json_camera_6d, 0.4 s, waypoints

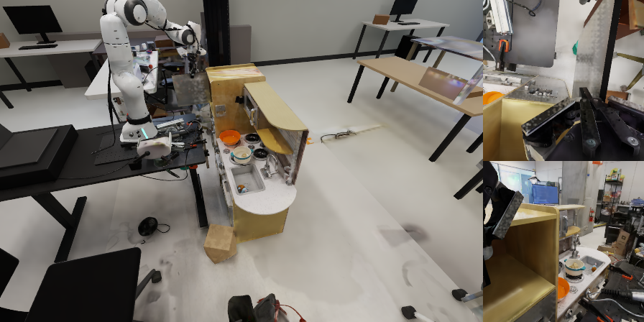R -367 -625 1569, -21 76 61, -41 -64 65, 0. Camera 999, 0 -74 -67
{"arm": {"position": [-0.367, -0.625, 1.569], "rotation": [-0.887, 0.114, -0.447, -0.410, -0.640, 0.650], "gripper": 0.000}}

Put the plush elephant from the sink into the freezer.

{"arm": {"position": [-0.312, -0.496, 1.505], "rotation": [-0.932, 0.246, -0.267, -0.363, -0.644, 0.673], "gripper": 0.001}}
